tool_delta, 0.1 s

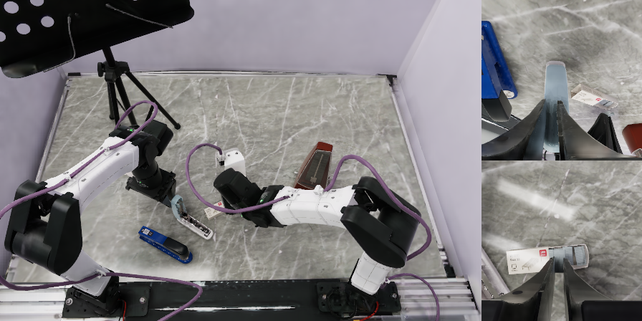R -13 897 440, -34 67 66, 91 6 41, 11. L -169 862 410, 0 100 1, 44 -1 90, 13. Camera 952, 2 85 53, 100 -2 0

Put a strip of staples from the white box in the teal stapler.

R509466475523507482495 L500500500500500500499
